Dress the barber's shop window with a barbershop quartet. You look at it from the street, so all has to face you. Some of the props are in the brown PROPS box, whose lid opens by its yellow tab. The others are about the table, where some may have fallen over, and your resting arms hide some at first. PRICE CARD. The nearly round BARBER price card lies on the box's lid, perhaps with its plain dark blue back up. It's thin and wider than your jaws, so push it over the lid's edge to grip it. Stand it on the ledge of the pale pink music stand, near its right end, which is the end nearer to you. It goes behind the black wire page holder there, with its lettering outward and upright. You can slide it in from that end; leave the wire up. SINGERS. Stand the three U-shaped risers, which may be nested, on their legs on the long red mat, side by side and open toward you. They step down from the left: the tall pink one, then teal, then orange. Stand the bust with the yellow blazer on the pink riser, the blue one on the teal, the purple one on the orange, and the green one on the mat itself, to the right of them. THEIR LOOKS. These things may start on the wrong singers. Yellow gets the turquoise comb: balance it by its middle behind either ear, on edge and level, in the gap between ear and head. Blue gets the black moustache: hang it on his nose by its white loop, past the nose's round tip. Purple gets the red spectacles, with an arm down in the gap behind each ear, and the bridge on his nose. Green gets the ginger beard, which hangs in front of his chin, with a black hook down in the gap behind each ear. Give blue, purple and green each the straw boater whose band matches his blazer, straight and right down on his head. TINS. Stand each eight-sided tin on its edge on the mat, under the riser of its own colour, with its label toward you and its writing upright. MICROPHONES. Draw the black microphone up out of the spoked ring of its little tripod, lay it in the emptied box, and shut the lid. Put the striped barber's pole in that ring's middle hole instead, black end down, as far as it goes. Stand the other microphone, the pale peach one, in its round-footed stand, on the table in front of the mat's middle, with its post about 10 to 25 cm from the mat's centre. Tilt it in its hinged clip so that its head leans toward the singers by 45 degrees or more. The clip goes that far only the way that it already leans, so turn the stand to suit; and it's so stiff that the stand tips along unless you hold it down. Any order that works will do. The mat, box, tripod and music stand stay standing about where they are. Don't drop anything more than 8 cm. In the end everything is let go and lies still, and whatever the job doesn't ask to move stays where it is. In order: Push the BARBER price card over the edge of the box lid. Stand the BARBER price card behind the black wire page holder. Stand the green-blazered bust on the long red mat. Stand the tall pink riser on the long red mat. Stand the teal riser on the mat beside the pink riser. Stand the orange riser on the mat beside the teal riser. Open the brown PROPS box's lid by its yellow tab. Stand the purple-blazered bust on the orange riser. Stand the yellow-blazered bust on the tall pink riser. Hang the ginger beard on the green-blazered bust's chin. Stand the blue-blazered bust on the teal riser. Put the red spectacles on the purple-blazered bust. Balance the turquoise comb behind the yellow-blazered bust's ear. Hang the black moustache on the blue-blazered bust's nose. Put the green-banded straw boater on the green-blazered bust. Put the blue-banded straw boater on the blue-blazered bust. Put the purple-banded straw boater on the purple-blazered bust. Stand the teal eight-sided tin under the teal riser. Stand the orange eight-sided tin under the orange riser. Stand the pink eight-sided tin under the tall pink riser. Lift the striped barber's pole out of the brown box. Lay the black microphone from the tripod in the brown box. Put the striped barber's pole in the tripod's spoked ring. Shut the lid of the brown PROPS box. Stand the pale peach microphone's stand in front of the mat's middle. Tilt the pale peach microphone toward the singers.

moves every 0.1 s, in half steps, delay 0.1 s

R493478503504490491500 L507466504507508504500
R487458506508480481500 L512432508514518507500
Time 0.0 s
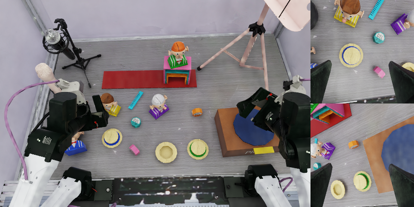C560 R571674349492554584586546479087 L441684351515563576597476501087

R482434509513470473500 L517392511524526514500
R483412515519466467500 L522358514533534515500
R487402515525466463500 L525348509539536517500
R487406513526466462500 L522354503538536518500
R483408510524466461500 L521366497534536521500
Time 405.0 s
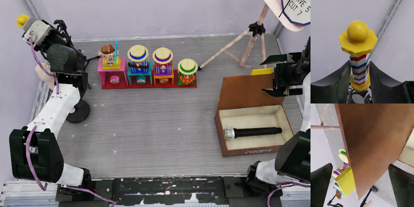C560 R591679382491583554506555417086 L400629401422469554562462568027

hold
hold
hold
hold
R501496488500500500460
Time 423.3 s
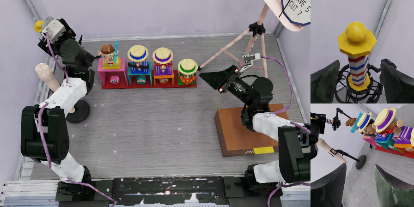C560 R538677386430489570536580549043 L400648414422478559563475574066

L499500497500500500505
hold
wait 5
L524500482
L549500466
L565500457
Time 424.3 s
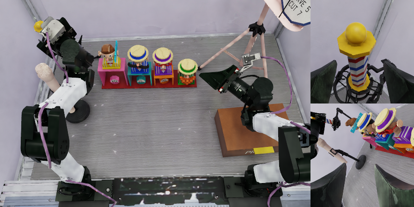C560 R538677386430489570536580549043 L401648413422477558563475574070

L567488436494502494500
L551474424492502487500
L529468406487502484500
L521472401483504482500
L516504433480504487500
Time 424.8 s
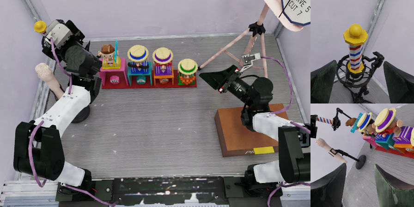C560 R538677386430489570536580549043 L411639401424480561564469570070

L518534440472506491500
L522552442469510496500
L526552433468512498500
L521550418476516500500
L517554413481518504500
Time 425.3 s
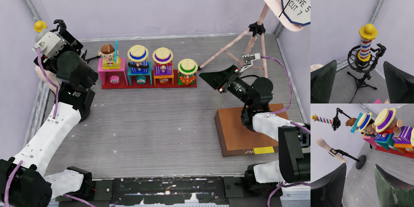C560 R538677386430489570536580549043 L414636387427488567567468567070

L519574419478520507500
L515590435477524513500
L509596451479526517500
L504606462478528522500
L501612477477530520500
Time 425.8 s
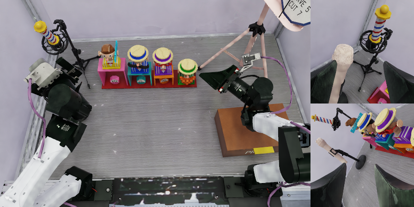C560 R538677386430489570536580549043 L414647370438489577577472558070

L498610489477532520500
L495608497478530519500
L506588506478526514500
L510580514479526510500
L508568517482524505500
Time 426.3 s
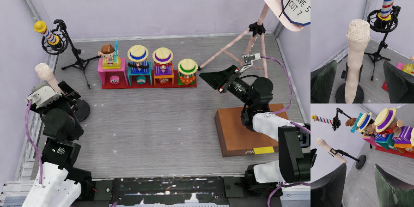C560 R538677386430489570536580549043 L411660366449489585586482549070

L497572515482520502500
L498570513482518502500
L506556513486518500500
L508550513487516501500
L507544512488514499500
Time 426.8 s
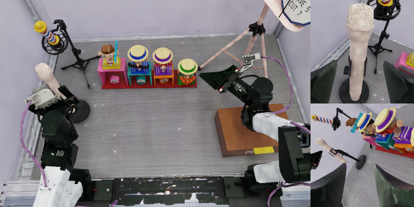C560 R538677386430489570536580549043 L408667367455493589589486544070

L503542509489510498500
L499542509489508498500
L499542509489508498500
L497542508489508498500
L500536507491506499500
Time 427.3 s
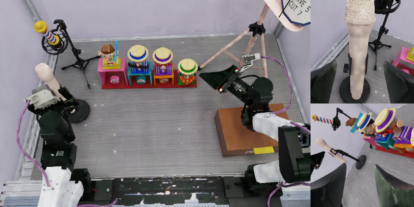C560 R538677386429489570536580549043 L407671368459496591591487540070

L503532507492506497500
L506528506492504497500
L504526505494502498500
L502526504494500498500
L502526504494500498500
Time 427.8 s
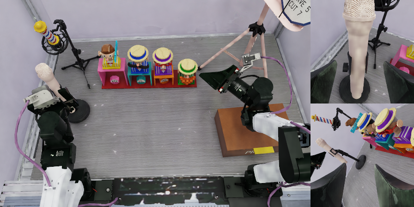C560 R538677386429489570536580549043 L407672368461497592591487539070

L501520503
L499510502
hold
hold
hold
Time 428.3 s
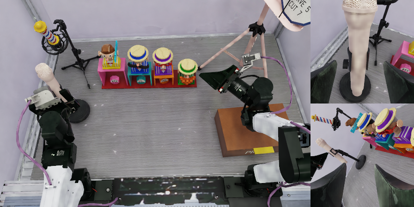C560 R538677386429489570536580549043 L407675369461499592591487539070

L491506518491496499500
L482510534484494499500
L480508537482494498500
L481488535488494499500
L482466527500494500500
L487462523502496501500
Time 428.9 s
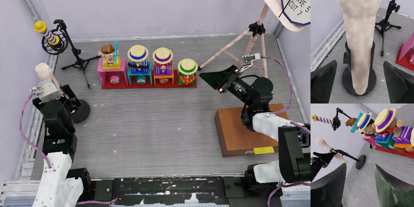C560 R538677386429489570536580549043 L405684374459514590590492542070

L488466518
L490470515503496502500
L491472513504498501500
L493472514504498501500
L493468514504498501500
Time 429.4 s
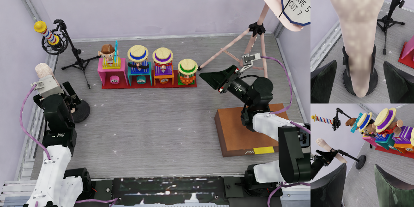C560 R538677386429489570536580549043 L404686376458520589590494544070

L493466514506498502500
L495460511509498501500
L494458508509498501500
L496454507511500502500
L496454507511498502500
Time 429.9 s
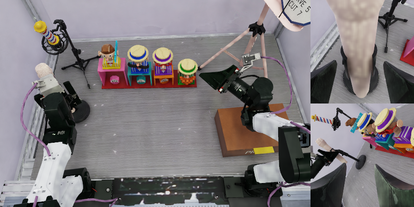C560 R538677386429489570536580549043 L404688377458522588590495544070

L496456507511498502500
L496456507511498502500
L496462507509500501500
L496476502506500502500
L497490501
hold
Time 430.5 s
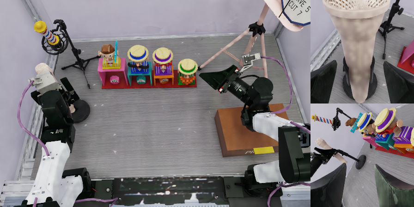C560 R538677386429489570536580549043 L403683378457518589589494545070

hold
hold
R500500500500500500507 L500500500500500500460
R500500500500500500507 L500502500500500500460
R500500500500500500506 L500502500500500500460
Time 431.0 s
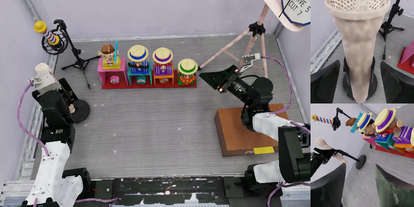C560 R538677386429489570536580549049 L403682378457518589589494545042

L500500500500500500460
L500502500500500500460
L500502500500500500460
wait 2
L502486494504500501490
L501472488511500502490
L506448480519500503490
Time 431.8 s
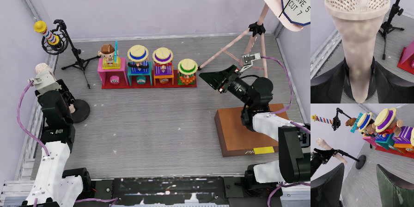C560 R538677386429489570536580549049 L403682378457518589589494545042

L511426476528502502490
L540418483528508502490
L565414493527514503490
L563422503523512501490
R487512498507492490500 L569424505519512501490
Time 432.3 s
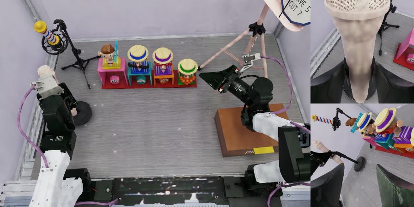C560 R538677386429489570536580549049 L412681374465518592593495536042

R473524494511486481500 L563414503520508499490
R473526494512486479500 L545404504523502498490
R464536493517482475500 L558402507523506494490
R462542496519480472500 L560408507522504493490
R467538499517482475500 L549416506520500492490
